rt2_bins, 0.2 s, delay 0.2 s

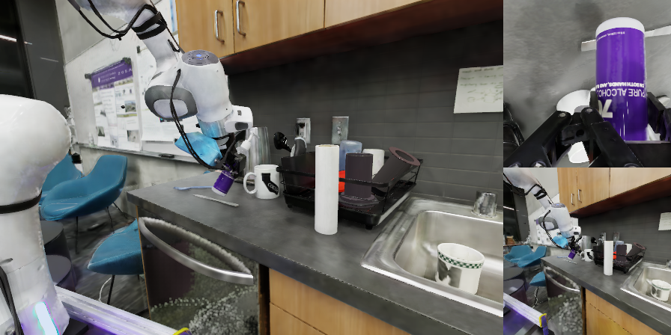R 465 -172 245, 57 12 -81, 28 90 33, 47. Camera -178 -491 394, 91 36 -19, 36 -93 -3

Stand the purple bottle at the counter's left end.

0 135 151 130 123 125 156 235
